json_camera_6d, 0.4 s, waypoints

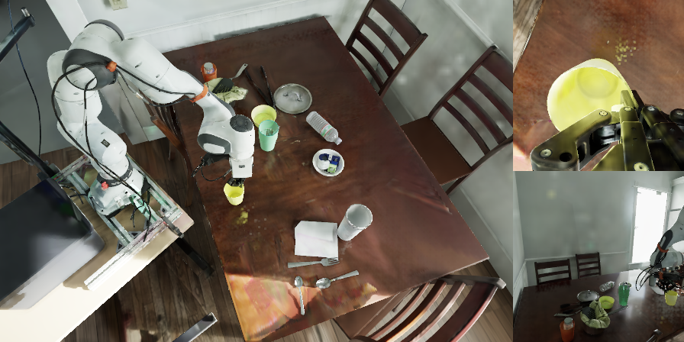R -62 51 1274, -5 57 82, 63 -62 47, 4. Camera 1296, 1 -46 -89
{"arm": {"position": [-0.062, 0.051, 1.274], "rotation": [-0.776, -0.539, 0.327, 0.629, -0.622, 0.467], "gripper": 0.004}}

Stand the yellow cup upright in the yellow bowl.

{"arm": {"position": [-0.080, 0.014, 1.263], "rotation": [-0.764, -0.573, 0.295, 0.641, -0.630, 0.438], "gripper": 0.000}}
